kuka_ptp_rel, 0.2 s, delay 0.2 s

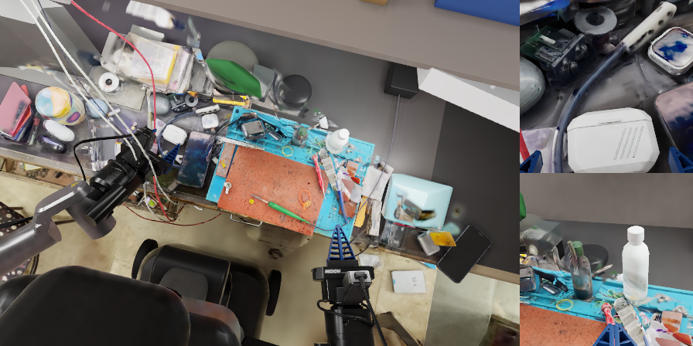R joints 56 -17 -25 -135 61 -36 3, 241 -314 177, 93 25 -27, 26 -97 -2, 0. L joints 4 41 -37 -120 -13 37 45, 367 150 11, 78 -25 -58, -31 -95 -1, 71. Camera 233 -138 942, 12 2 -99, 24 -97 1

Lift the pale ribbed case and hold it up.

R: PTP_REL {A1 0.85, A2 -1.92, A3 1.08, A4 0.00, A5 -2.41, A6 1.91, A7 -1.99}
L: PTP_REL {A1 0.04, A2 -1.38, A3 0.06, A4 1.15, A5 -1.37, A6 -0.37, A7 -0.17}
L: GRIP(69.8)
